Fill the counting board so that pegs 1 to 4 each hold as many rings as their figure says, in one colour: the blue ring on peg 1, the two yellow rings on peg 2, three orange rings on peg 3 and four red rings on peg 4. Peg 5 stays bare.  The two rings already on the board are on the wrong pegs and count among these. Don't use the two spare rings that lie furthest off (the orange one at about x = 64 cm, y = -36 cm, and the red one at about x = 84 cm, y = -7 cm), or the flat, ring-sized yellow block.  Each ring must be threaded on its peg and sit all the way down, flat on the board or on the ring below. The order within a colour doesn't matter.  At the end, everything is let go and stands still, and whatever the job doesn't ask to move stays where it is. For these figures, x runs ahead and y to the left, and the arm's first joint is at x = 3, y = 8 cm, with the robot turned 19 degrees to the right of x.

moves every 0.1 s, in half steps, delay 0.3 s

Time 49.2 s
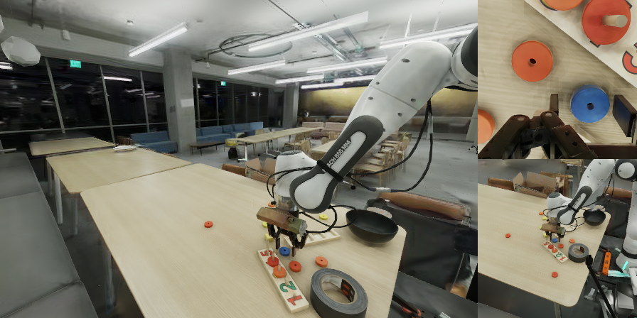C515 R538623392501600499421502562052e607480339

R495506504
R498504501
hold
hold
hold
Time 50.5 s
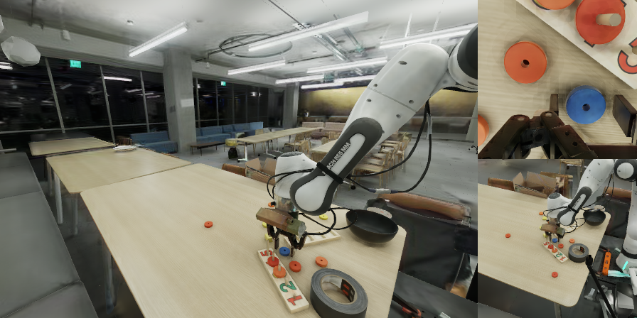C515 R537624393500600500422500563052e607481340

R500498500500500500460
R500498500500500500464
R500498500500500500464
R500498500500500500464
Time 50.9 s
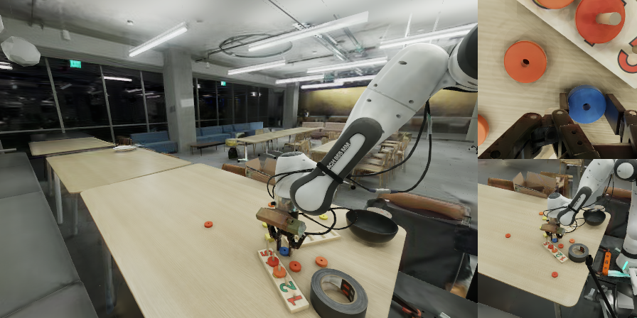C515 R537624393500600500422500563036e607481340

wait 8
R502482499
R502466499
R501428497499490498490
R501398493497480499490
R497384460497464499490
R493380429496454500490
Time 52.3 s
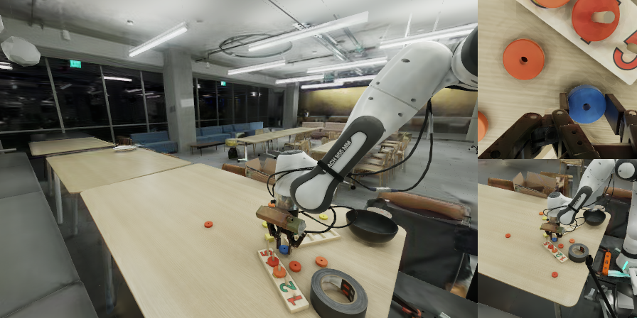C515 R537622394500600501422499563036e608480338

R488416386496442500490
R490452357496436500490
R494482341496430500490
R496498337496428500490
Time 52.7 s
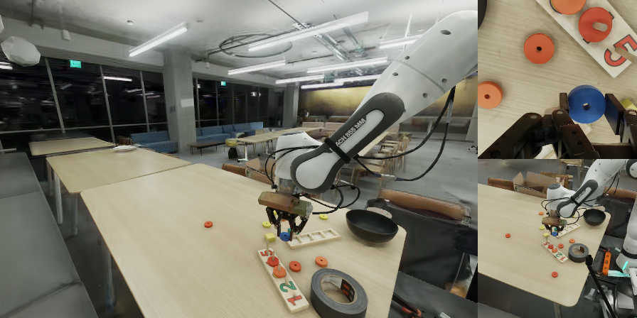C515 R536606390500600502413500549036e614476329

R499508349496428500490
R497514361498430501490
R498536395499436503490
R496558422497440503490
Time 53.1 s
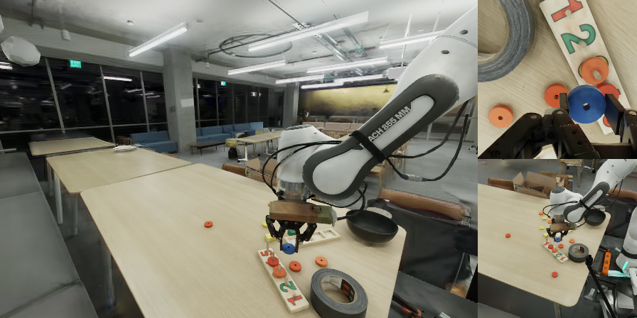C515 R533602367501600501401501516036e620474317

R500570457497454503490
R498574479496466502490
R493562494496478502490
R488552498496486500490
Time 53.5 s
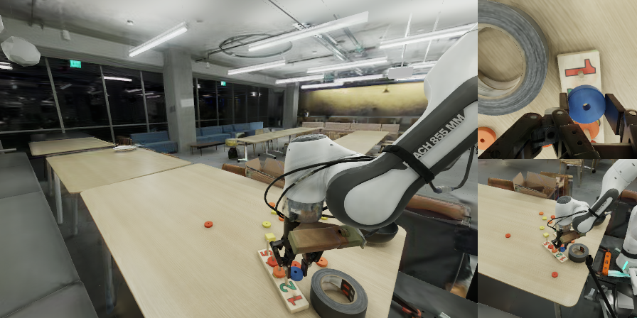C515 R533607351501600502401501484036e623473313

R487536501498490501490
R489524505498492501490
R489516505
R491512506
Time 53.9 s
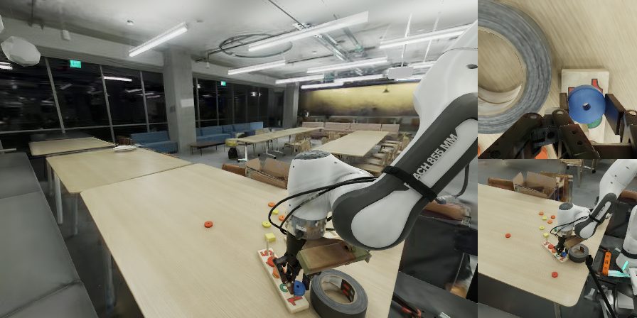C515 R534614349500600501403501475036e619474316

R491512506
R491512506
R491514506
R492512507
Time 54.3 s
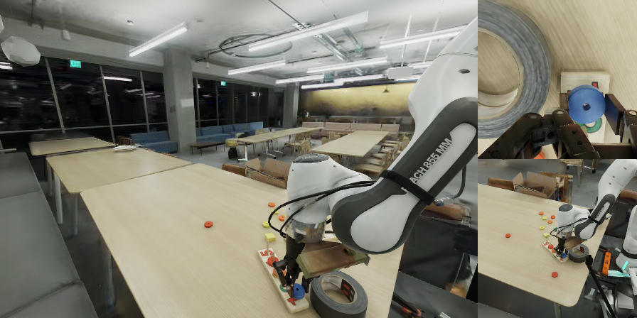C515 R533616348500600501404500474036e617474317

R494512507
R494510507
R494510507
R494510507
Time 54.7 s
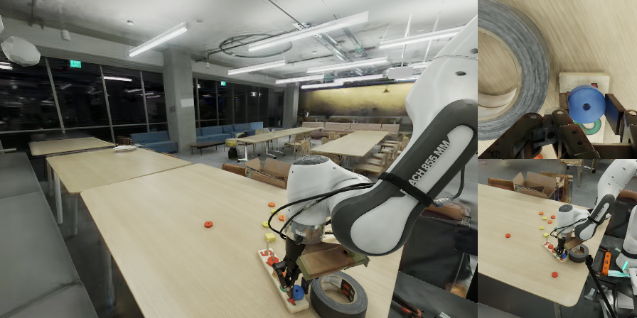C515 R533617348500600501404500473036e617474318

R494508507
R494508507
R494508507
R494506507
R493504505
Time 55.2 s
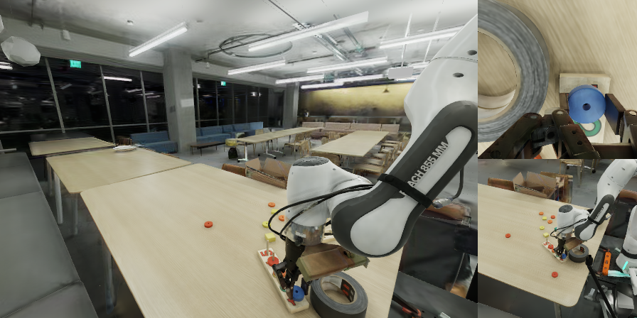C515 R533617348500600501404500472036e616474318

R494502502
R496502500
hold
hold
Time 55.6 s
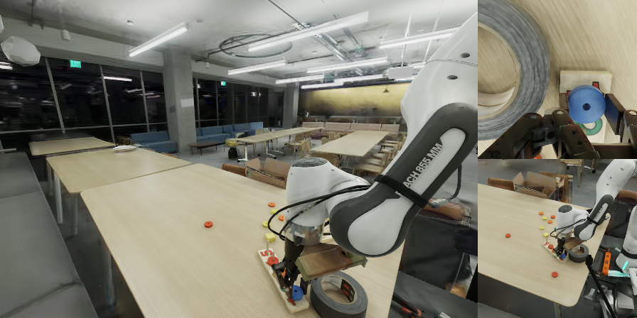C515 R533618349500600500404500472036e615474319

hold
hold
hold
hold
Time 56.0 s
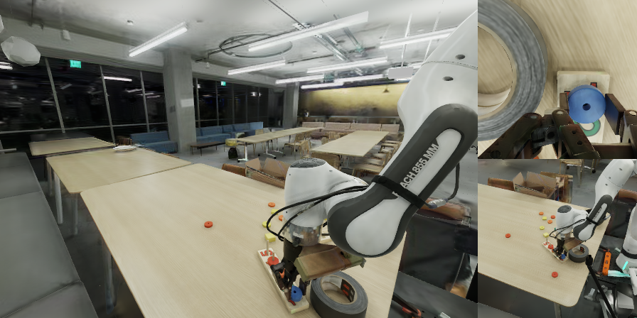C515 R532618349500600500404500471036e614475320

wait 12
R502502499
R502508499
R502514499
R502520499
R504520498
R503520497
R503516497
R503514497
R503514497
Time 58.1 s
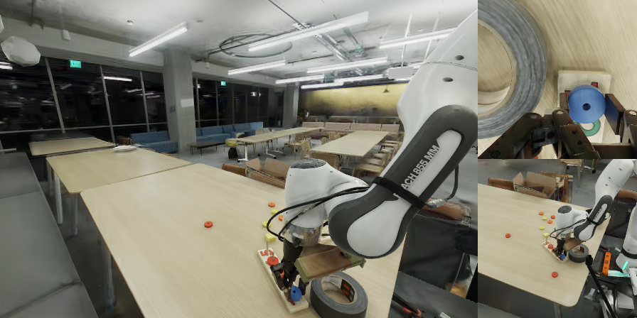C515 R532619349500600501404500470036e614475320

R501514497
R501512497
R501508497
R502504499
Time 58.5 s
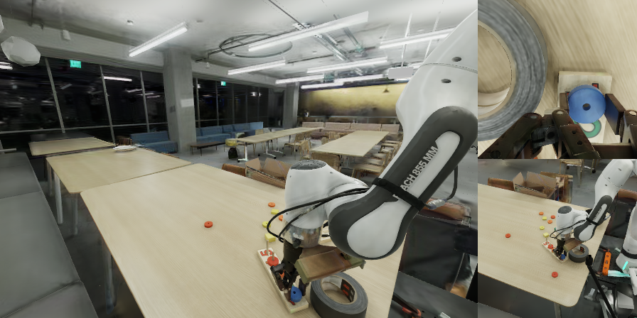C515 R532619349500600501404500471036e614475320

hold
hold
hold
R500500500500500500516
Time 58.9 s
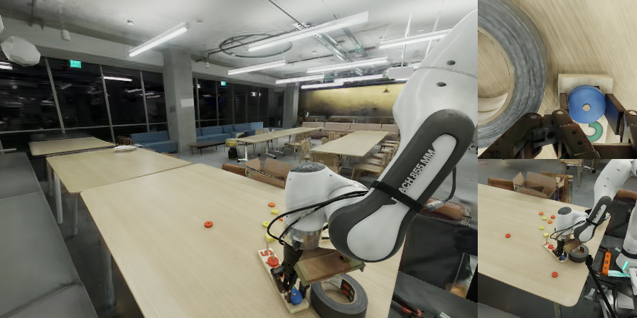C515 R532621349500600500404500472036e613475321

R500500500500500500516
R500498500500500500516
R500498500500500500512
R500478500
R500460500
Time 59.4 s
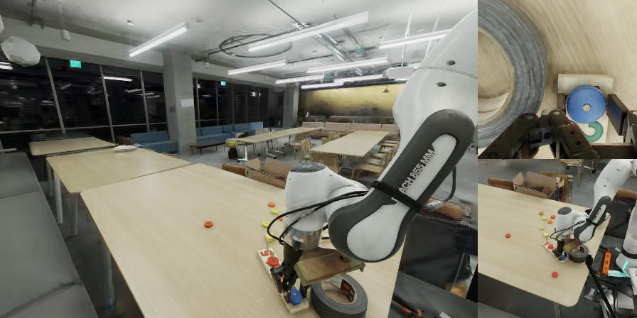C515 R532621349500600500404500472045e613475321

R506422509
R512388514
R535386548
R558400578
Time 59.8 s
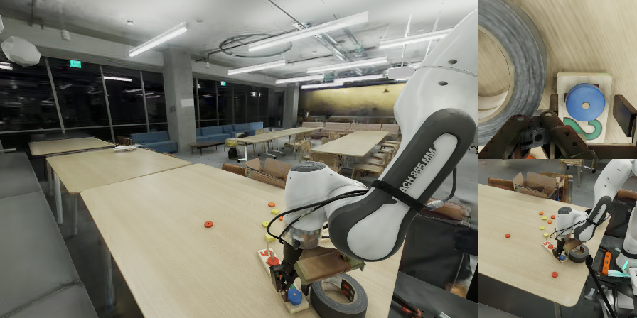C515 R532619349500600501404500472053e614475320

R576434603
R588462615
R592484616494498500500
R592492614494498500500
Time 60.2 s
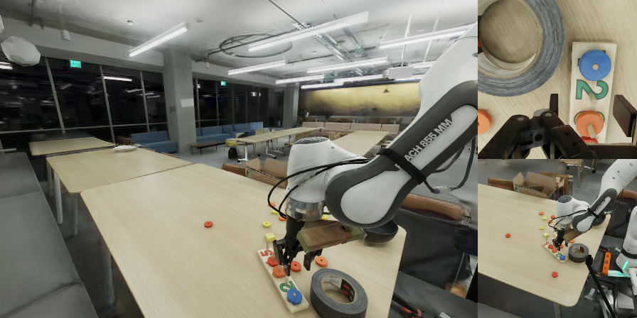C515 R536606358500600502404501473053e623473314

R590494615496496500500
R586492616497494499500
R583492619497494499500
R578494624497494499500
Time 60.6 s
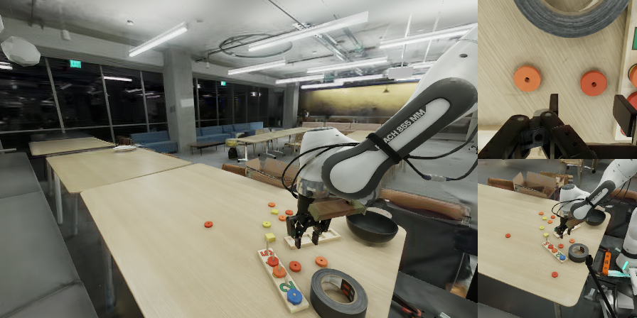C515 R550604378499600501403500475053e627473314

R576496629497494499500
R575498631495494498500
R574500634495494498500
R572500635495494498500
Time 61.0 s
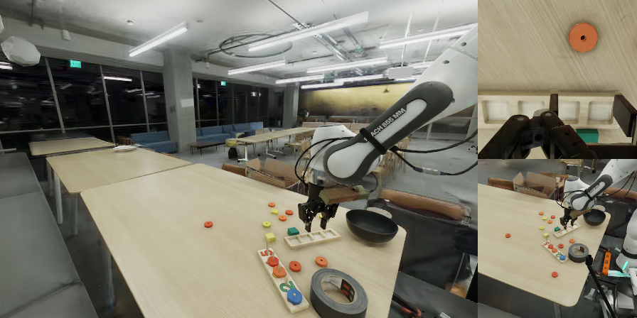C515 R564603397499600502403500475053e628473318

R572500635495494498500
R572500635495494498500
R571500633495494498500
R569500632495494498500
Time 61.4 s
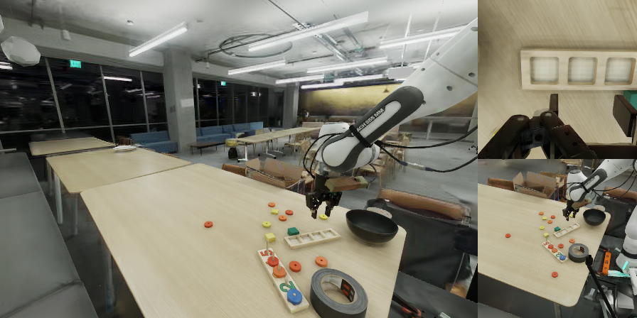C515 R577603416499600502403500475053e626474327

R556516617494494500500
R544532603494494500500
R520552570493494503500
R503564544494496502500
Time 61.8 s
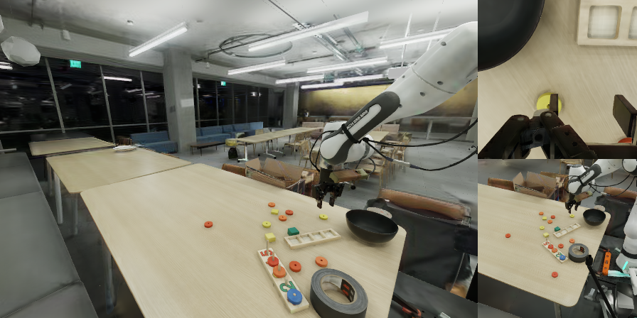C515 R591603436501600503403502475053e623477337

R489558526495496504500
R483548518498496505500
R482524514498496505500
R484506513500496506500
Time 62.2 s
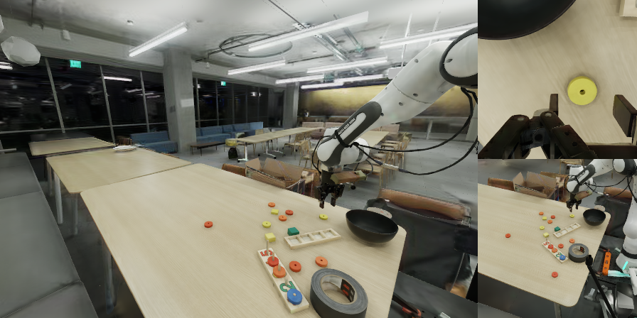C515 R597611445502600501403502474053e620481347

R483496511500496506500
R482492509500496506500
R484492509500496506500
R484492509500496506500
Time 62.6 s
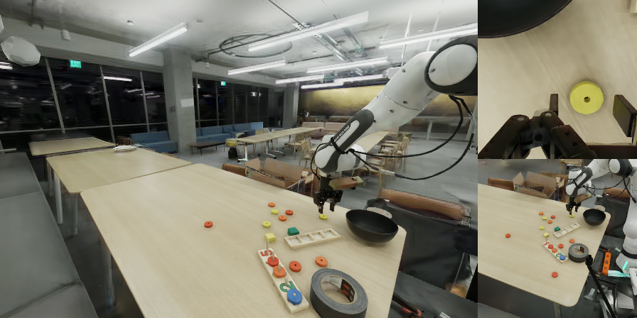C515 R597616446503600500404503474053e618483351

R485494506
R490496502
R494498500
R495500498
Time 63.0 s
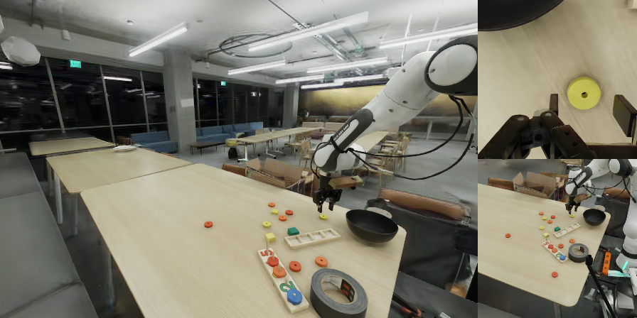C515 R596616447501600500404501473053e618483351

hold
hold
hold
hold
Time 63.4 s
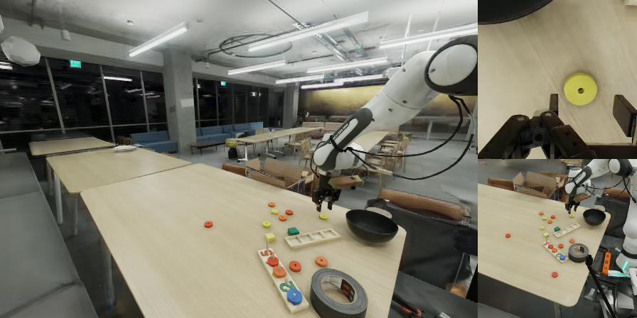C515 R595615447500600500404500472053e618483352

hold
R502516499
R504534498
R504544500
R503550503
R502540506
R502530506
R500516504
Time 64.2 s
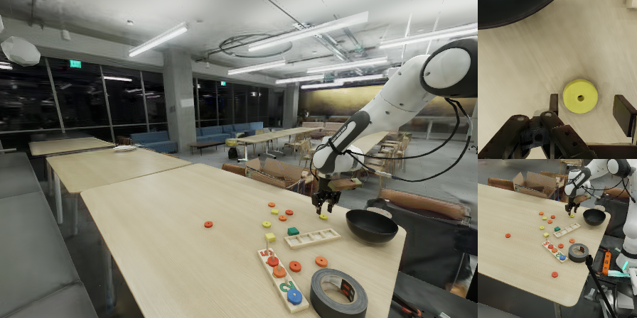C515 R595619446500600499404500472053e617484353

R498506505
R498500505
R499498507
R500498506
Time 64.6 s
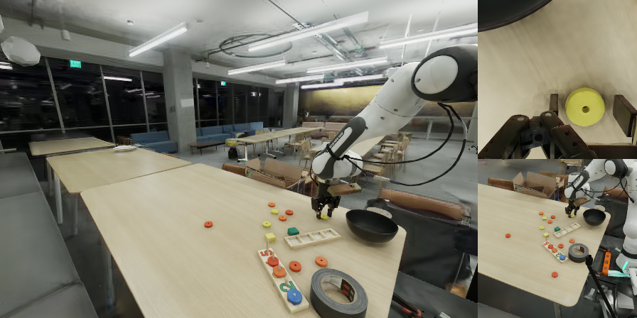C515 R595624446501600499404500472053e616486356

hold
hold
hold
hold
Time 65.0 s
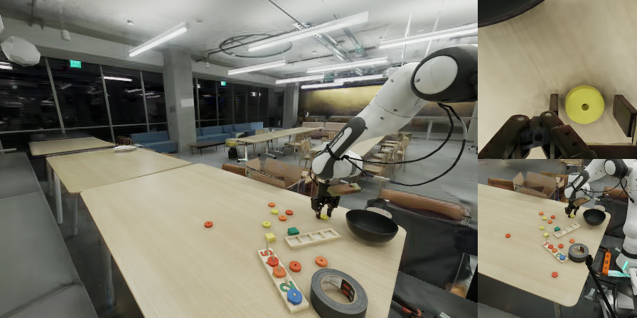C515 R595624447500600500404500472053e616486356

hold
R501502497500500500460
R503502497500500500460
R503502497500500500460
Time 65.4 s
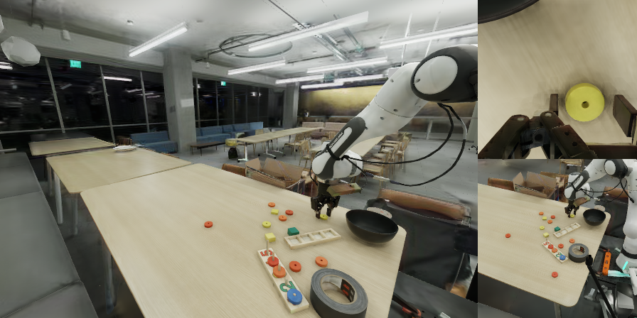C515 R595624447500600500404500472053e616486356

R503502497500500500460
R501500497500500500464
R501500497500500500464
R501500497500500500464
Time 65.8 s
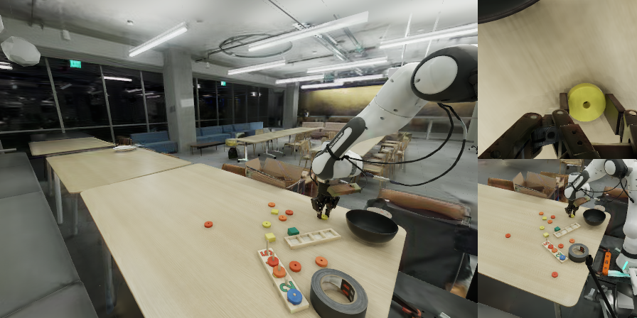C515 R595624447500600500404500472036e616486356

hold
hold
hold
hold
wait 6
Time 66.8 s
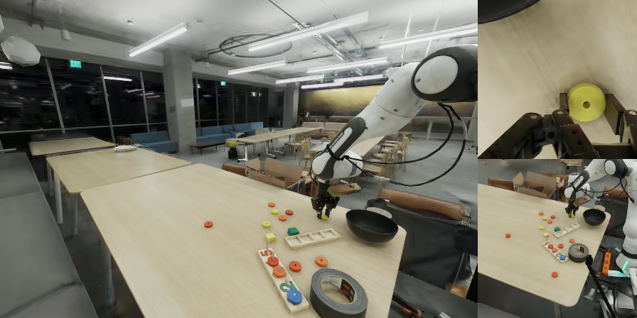C515 R595624447500600500404500472036e616486356

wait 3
R501482497
R501464497
R499424498
R497386499
R478368472
R459366447
R434404412
R417442385
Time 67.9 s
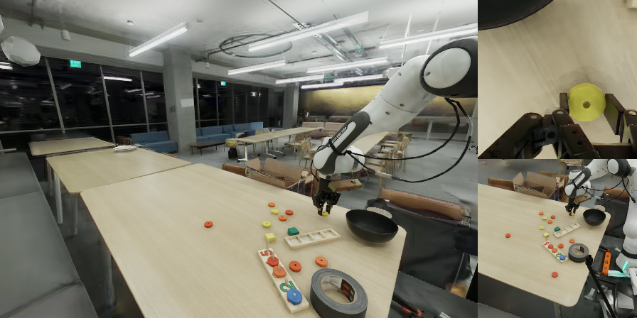C515 R595616446499600500404499472036e618483351

R408472369
R409484366500504496490
R411486372503504497490
R414484378505504496490
